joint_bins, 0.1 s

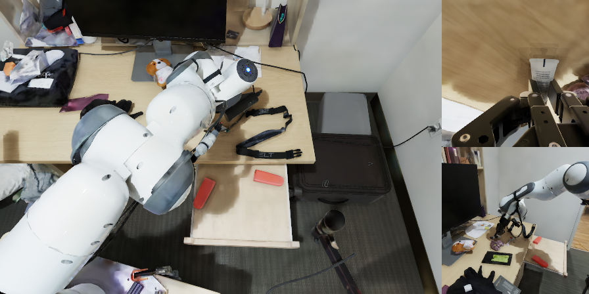R joints -29 67 21 -70 15 143 -88, 768 -127 29, 27 39 -88, -82 57 0, 16. Camera 136 -326 928, 43 11 -89, 25 -97 0

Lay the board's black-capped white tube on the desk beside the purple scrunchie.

128 128 128 129 128 127 128 116
